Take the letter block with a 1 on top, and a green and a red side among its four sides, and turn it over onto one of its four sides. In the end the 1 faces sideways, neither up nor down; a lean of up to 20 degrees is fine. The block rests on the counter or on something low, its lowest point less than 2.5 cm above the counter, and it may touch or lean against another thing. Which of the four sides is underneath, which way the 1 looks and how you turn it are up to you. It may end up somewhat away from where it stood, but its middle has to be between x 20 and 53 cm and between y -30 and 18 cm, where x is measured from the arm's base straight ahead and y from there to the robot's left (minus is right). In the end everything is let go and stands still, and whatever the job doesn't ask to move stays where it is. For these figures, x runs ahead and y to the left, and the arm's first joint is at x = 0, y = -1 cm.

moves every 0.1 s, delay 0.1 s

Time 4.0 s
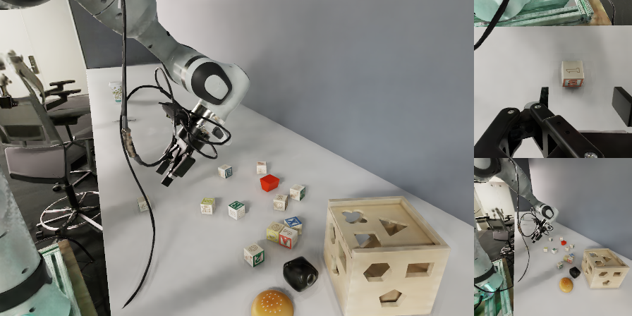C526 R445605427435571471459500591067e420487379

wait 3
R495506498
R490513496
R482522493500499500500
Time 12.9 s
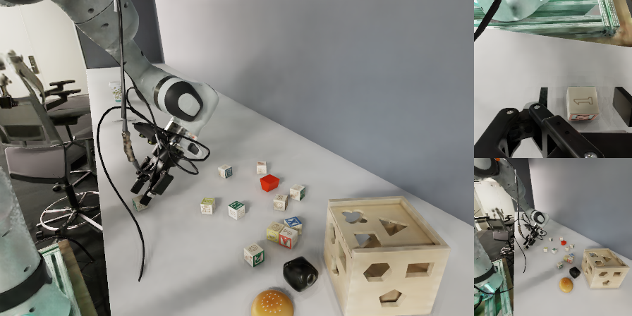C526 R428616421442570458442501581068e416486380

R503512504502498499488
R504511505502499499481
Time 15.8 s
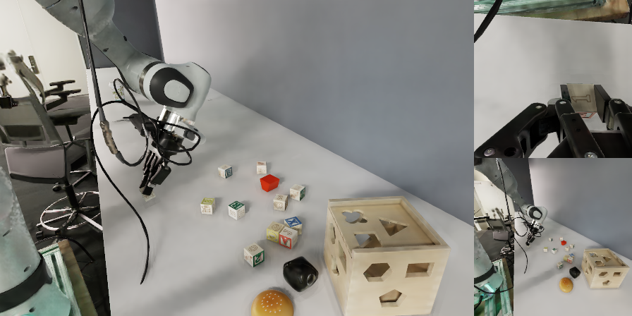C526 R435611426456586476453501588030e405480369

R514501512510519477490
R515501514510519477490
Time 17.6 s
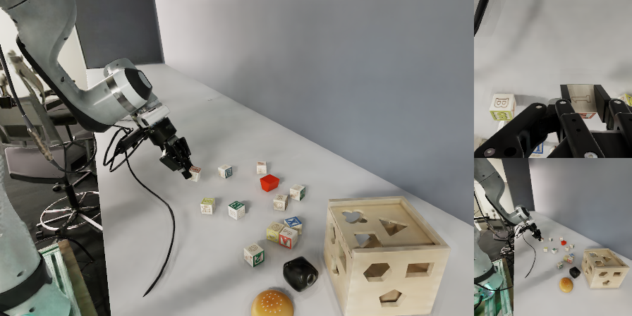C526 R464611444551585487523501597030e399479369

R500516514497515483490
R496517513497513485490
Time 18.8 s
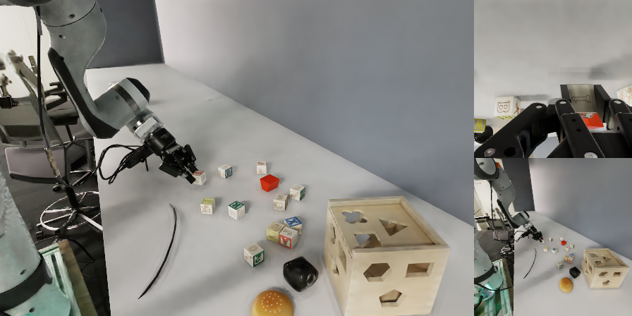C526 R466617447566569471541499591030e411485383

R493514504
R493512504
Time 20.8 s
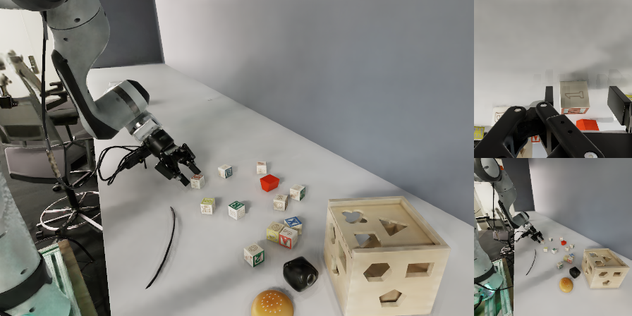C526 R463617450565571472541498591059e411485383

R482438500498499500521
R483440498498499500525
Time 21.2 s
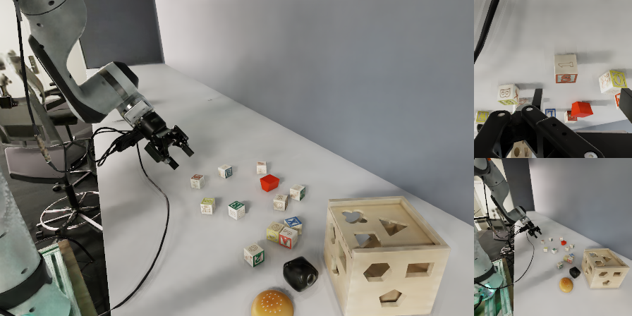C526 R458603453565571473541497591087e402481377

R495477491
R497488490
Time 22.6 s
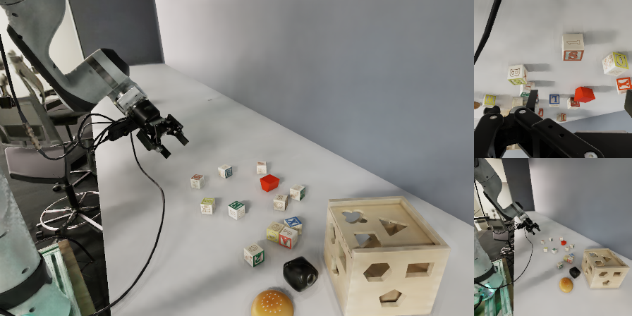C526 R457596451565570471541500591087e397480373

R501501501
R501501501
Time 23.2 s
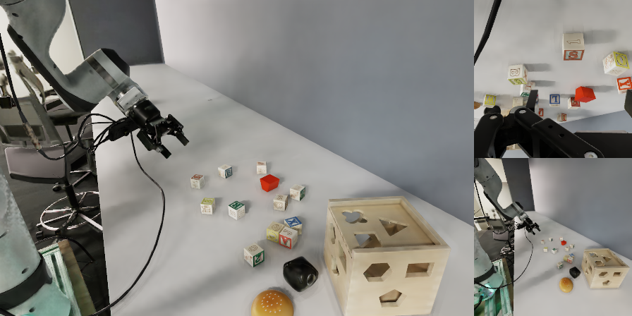C526 R457596450565570471541500591087e397480373

R500501502
R500501502
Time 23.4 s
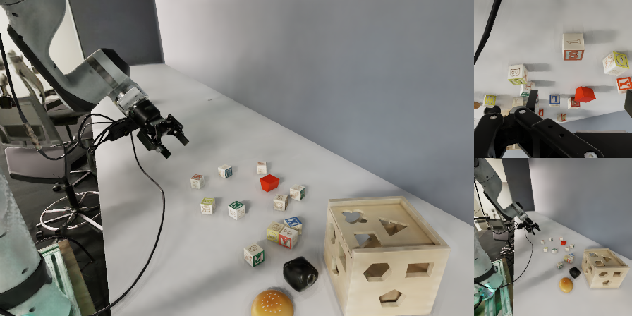C526 R457596450565570471541500591087e397480373

R500501502
R500501502
R500501502
R500501502
R500501502
R500501502
R500501502
R500501502
R500501502
R500501501
done
